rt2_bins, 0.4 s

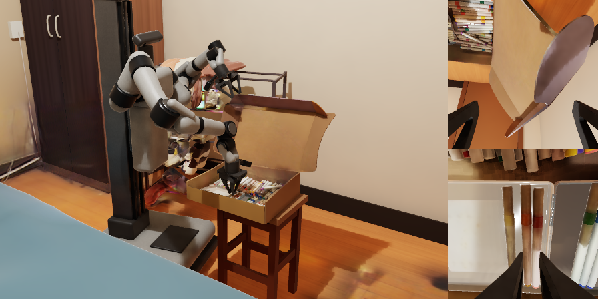R 370 -77 45, -1 3 -100, 96 -28 -2, 15. L 279 236 358, 57 -3 -82, 4 100 -1, 89. Camera 894 -1666 829, -31 89 -34, 94 33 0

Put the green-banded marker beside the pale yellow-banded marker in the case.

0 151 125 126 128 127 127 172 128 128 128 128 128 128 2
